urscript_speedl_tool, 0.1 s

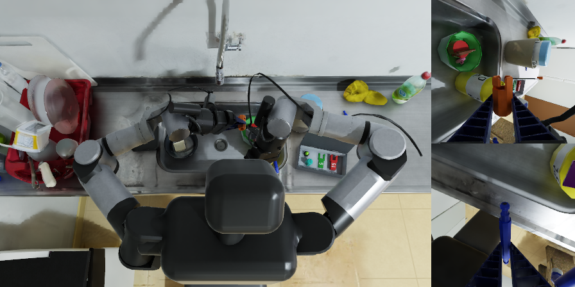R 141 979 237, -21 93 -30, 90 30 30, 13. L 93 953 411, 80 56 24, 55 -83 8, 28. Camera 1218, 0 94 33, 100 0 0

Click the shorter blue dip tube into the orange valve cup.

speedl(in_tool([0.031, -0.034, -0.025, 0.28, -0.05, 0.23]), a=5) # right
rq_move(255) # right
speedl(in_tool([0.000, 0.000, 0.000, 0.00, 0.00, 0.00]), a=5) # left
rq_move(255) # left
